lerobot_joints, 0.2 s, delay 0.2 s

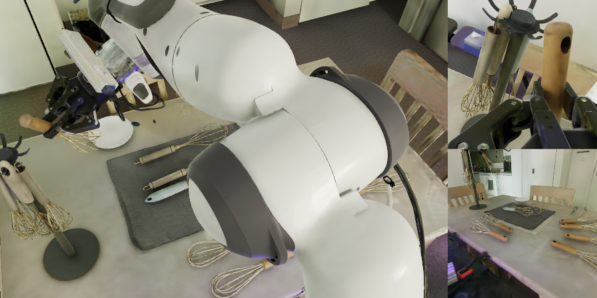R joints 28 17 -20 -102 69 101 45, 582 327 389, -13 87 -47, 92 28 26, 23. Camera -28 204 958, 59 -24 -77, -37 -93 0
{"j1.pos": 28.0, "j2.pos": 16.5, "j3.pos": -20.0, "j4.pos": -102.0, "j5.pos": 69.5, "j6.pos": 100.9, "j7.pos": 45.4, "grip.pos": 27}

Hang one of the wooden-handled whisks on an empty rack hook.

{"j1.pos": 28.8, "j2.pos": 15.7, "j3.pos": -19.8, "j4.pos": -103.1, "j5.pos": 69.4, "j6.pos": 102.2, "j7.pos": 47.5, "grip.pos": 0}
